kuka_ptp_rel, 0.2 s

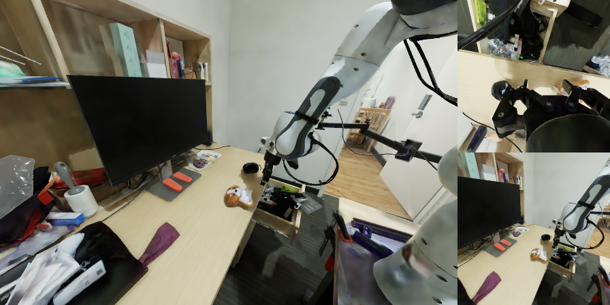R joints -51 26 19 -142 -14 176 -37, 456 -221 76, 19 1 -98, -30 95 -5, 88. Camera 268 378 520, 49 -74 -45, -82 -57 4

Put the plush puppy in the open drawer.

PTP_REL {A1 1.55, A2 -1.22, A3 1.39, A4 -0.20, A5 0.48, A6 -1.57, A7 1.30}
